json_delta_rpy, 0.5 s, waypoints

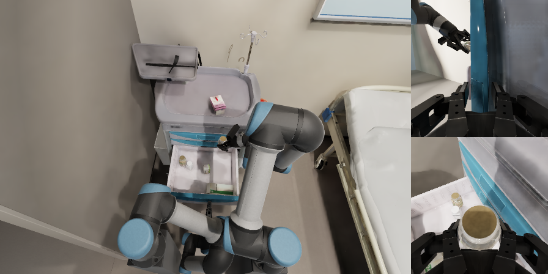R 576 -65 -49, 35 60 -72, 86 -50 0, 48. L 296 -11 -307, 82 -1 58, 58 0 -82, 34. Camera -119 31 1008, 57 0 -82, 4 -100 3

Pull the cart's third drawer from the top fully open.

{"right": {"position": {"x": 0.0, "y": -0.3, "z": 0.1}, "grip": 0.10}, "left": {"position": {"x": -3.8, "y": -5.3, "z": 1.0}, "rotation": {"roll": -0.2, "pitch": 0.1, "yaw": 0.1}}}
